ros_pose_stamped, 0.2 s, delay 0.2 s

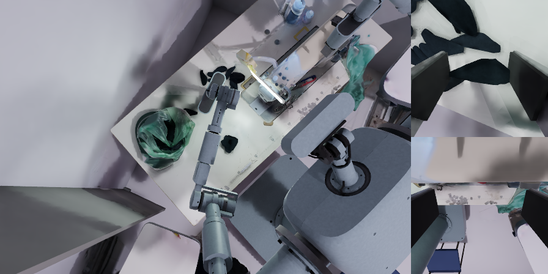R 313 -418 313, 0 -1 -100, -2 -100 1, 88. L 529 -47 51, 20 -17 -96, -33 92 -23, 60. Camera 257 237 1312, 12 -12 -99, -69 -73 0
right_pose: {position: {x: 0.3130, y: -0.4184, z: 0.3125}, orientation: {x: 1.000, y: -0.010, z: -0.001, w: 0.005}}
right_gripper: {position: 0.0877}
left_pose: {position: {x: 0.5287, y: -0.0466, z: 0.0509}, orientation: {x: -0.176, y: 0.975, z: -0.101, w: 0.086}}
left_gripper: {position: 0.0596}

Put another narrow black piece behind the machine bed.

right_pose: {position: {x: 0.3130, y: -0.4184, z: 0.3125}, orientation: {x: 1.000, y: -0.009, z: 0.000, w: 0.005}}
left_pose: {position: {x: 0.5359, y: -0.0795, z: 0.0513}, orientation: {x: -0.103, y: 0.979, z: -0.128, w: 0.117}}
left_gripper: {position: 0.0555}
